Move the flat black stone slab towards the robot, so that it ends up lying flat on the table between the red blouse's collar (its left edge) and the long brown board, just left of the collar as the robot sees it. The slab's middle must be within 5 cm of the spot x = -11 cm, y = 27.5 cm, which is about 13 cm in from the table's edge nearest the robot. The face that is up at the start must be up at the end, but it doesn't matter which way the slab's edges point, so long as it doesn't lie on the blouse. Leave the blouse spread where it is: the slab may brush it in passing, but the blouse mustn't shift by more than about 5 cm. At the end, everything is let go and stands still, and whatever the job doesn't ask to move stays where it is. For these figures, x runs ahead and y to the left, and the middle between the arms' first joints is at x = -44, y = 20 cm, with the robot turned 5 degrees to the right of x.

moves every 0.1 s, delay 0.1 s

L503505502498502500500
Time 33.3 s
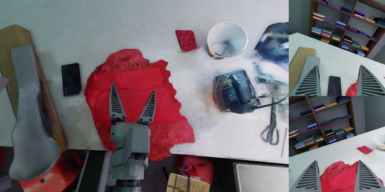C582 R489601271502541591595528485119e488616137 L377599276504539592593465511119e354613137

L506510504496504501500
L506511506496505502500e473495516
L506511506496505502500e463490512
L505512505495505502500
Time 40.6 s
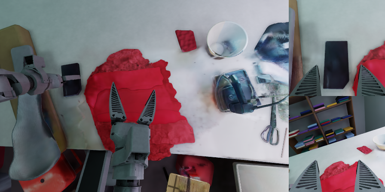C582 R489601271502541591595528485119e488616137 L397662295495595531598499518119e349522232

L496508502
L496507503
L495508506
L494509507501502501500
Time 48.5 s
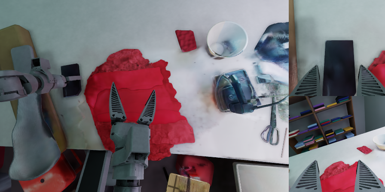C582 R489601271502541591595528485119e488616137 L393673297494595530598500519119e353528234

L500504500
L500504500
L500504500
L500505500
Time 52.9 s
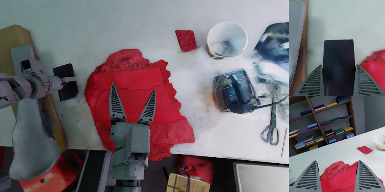C582 R489601271502541591595528485119e488616137 L396661289491595530595499532096e350522233

L525512466e513506506
L524513459500499500490e515507506
L522512454499498500490e517508506
L519511449499498500490e517508506
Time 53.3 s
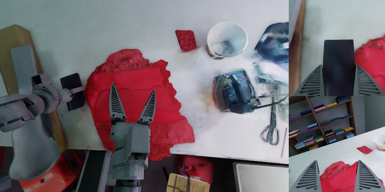C582 R489601271502541591595528485119e488616137 L406665274491595531594498535096e356524235

L515509448499498500490e518508506
L509507447499498500490e517508505
L505505451499498501490e516508504
L502503456e515508504
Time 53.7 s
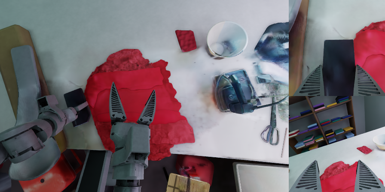C582 R489601271502541591595528485119e488616137 L410667254489595530592498539096e362526236

L499502463499499501490e512506503
L497501471e509505502
L498501482499499501490e506503501
L498501491e503502501
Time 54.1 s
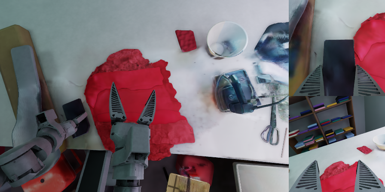C582 R489601271502541591595528485119e488616137 L409667244488595529592499540096e366528237

L500501496
L500501497
L500501497
L500501497
L500501497
L500501498
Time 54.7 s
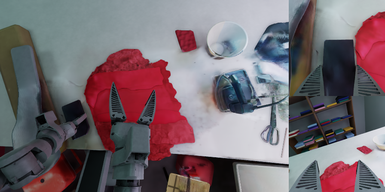C582 R489601271502541591595528485119e488616137 L409667243487595529591500541096e367529237

hold
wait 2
L499508499e500506501
L497522499e503517501
L498524501e503519501
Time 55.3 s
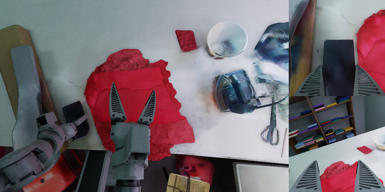C582 R489601271502541591595528485119e488616137 L407671241487595528591501540096e367531237

L501513501e502510501
L503503502
L503500504
L502500504
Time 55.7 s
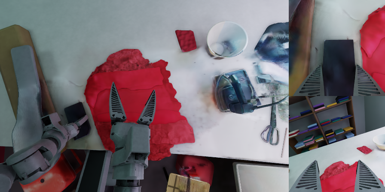C582 R489601271502541591595528485119e488616137 L407675241487595528591501540096e368534238

L502500503
L502500503
L501500503
L501500502
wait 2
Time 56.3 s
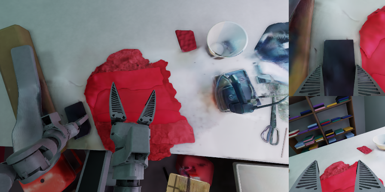C582 R489601271502541591595528485119e488616137 L407675241487595528591500540096e368534238

L501500501500500499514
L501500500500500499513
L500500499500500500512
hold
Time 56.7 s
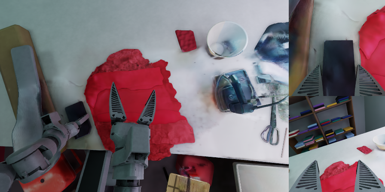C582 R489601271502541591595528485119e488616137 L408675242488595529591500541106e368534238

hold
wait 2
L499492499
L499484500
L499473508
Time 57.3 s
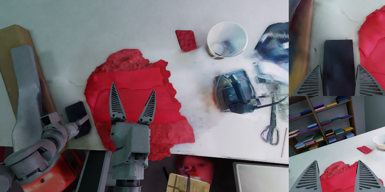C582 R489601271502541591595528485119e488616137 L408673242488595529592499540107e367532237

L499466514
L500460519
L500458521
L499475514
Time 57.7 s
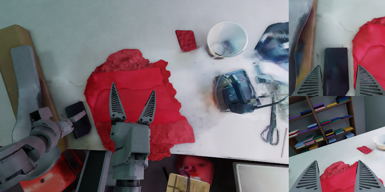C582 R489601271502541591595528485119e488616137 L409659247488595528592500540107e363522236

L498492505
L497499499
L497500498
L498500498
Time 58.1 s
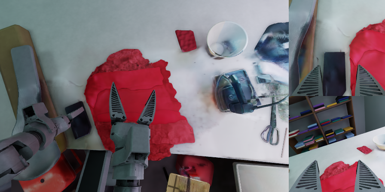C582 R489601271502541591595528485119e488616137 L409654250488595529592499540107e360517234

L498500498
L498500499
hold
hold
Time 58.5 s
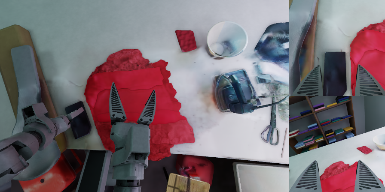C582 R489601271502541591595528485119e488616137 L409654250488595529591499540107e360517234

hold
hold
hold
hold
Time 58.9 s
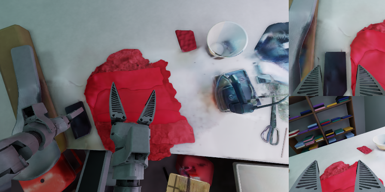C582 R489601271502541591595528485119e488616137 L409655249488595529591500541107e360517234

hold
hold
hold
hold
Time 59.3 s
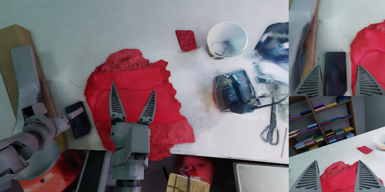C582 R489601271502541591595528485119e488616137 L408655249488595529591500540107e360517234

hold
hold
hold
hold
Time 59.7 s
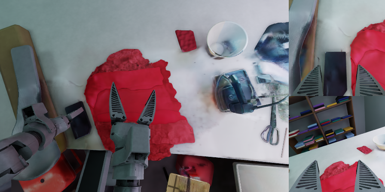C582 R489601271502541591595528485119e488616137 L408655249488595529591500541107e360517234

done
